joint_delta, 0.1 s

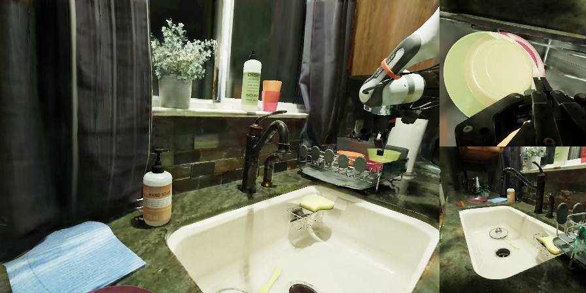R joints -9 19 -34 -110 0 137 -50, 476 -455 140, 0 -26 -97, -14 96 -26, 3. Camera 126 600 296, 81 -55 -19, -55 -83 6

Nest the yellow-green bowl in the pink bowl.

R486503515485528523475497
